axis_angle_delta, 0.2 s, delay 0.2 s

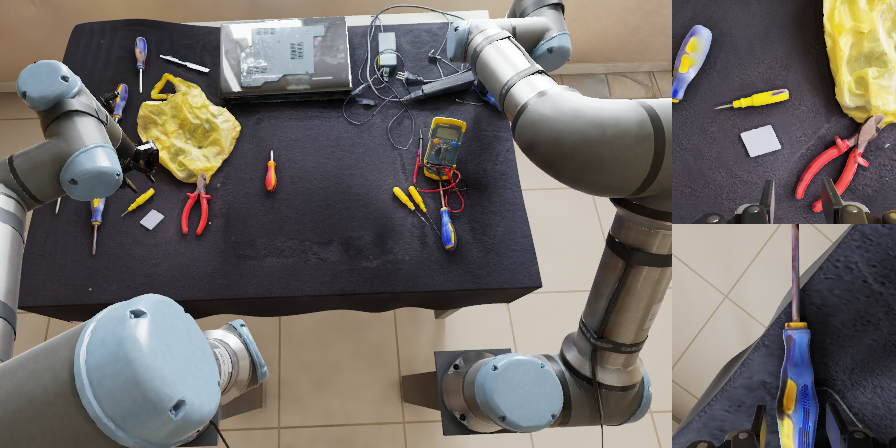R 718 -435 39, 0 0 -100, -63 78 0, 45. L 427 369 153, 0 0 -100, 53 -85 0, 36. Camera 23 -15 953, 35 -1 -94, -4 -100 0

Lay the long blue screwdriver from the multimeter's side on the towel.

right position: -0.1 0.1 -2.1; rotation: 0.13 0.93 0.35 0.2; gripper: 0.5
left position: 0.0 0.0 0.0; gripper: 3.6
